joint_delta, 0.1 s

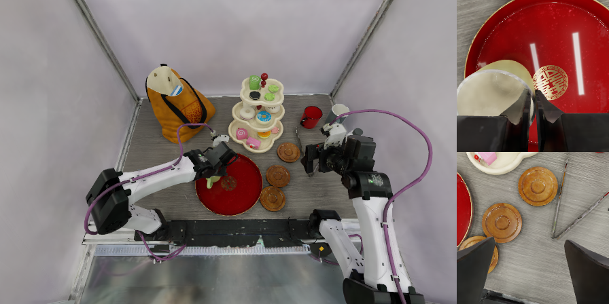R joints -5 40 49 -48 -15 -12, 217 -282 220, 77 21 -61, 26 -97 0, 82. L joints -54 84 57 -34 -22 -38, 231 65 113, 57 -14 -81, -18 -98 4, 6. Camera -116 16 854, 50 2 -87, -1 -100 -2

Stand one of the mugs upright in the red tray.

R500500500500500500501 L497520490498488497494
